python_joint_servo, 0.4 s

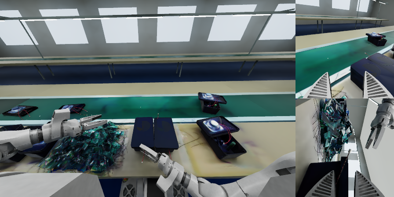R joints -37 -53 -118 -108 -49 -33 -51, 166 72 97, 56 83 4, -6 0 100, 41. L joints 119 41 -46 -119 -45 22 -54, 271 319 242, 68 -64 -35, -65 -75 13, 72. Base. Camera -116 28 654, 83 2 -56, 1 -100 -2
right.servo_j([-0.646, -0.922, -2.064, -1.877, -0.851, -0.577, -0.884])
right.gripper.move(0.041)
left.servo_j([2.070, 0.708, -0.810, -2.078, -0.789, 0.387, -0.949])
left.gripper.move(0.072)
base.move(0.000, 0.000, 0.000)

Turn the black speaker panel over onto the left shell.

right.servo_j([-0.672, -0.929, -2.085, -1.895, -0.877, -0.615, -0.895])
right.gripper.move(0.042)
left.gripper.move(0.074)
base.move(0.000, 0.000, -0.001)
